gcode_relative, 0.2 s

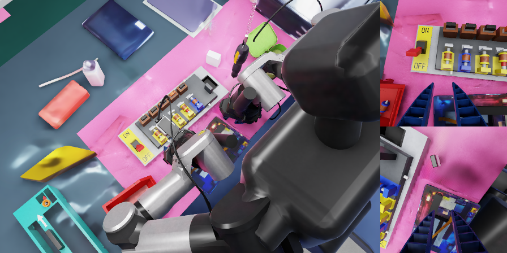R 230 -80 92, 14 4 -99, -89 -43 -15, 29. L 314 124 116, 54 3 -84, 7 -100 0, 31. Camera 62 298 1150, 23 -24 -94, -73 -69 0

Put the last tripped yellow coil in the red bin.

T1 G91 G1 X-13.3 Y-21.3 Z-2.1 A2.2 B3.5 C-13.5 S29.5
T2 G91 G1 X17.0 Y-48.8 Z-4.6 A0.1 B-0.7 C-2.5 S30.0
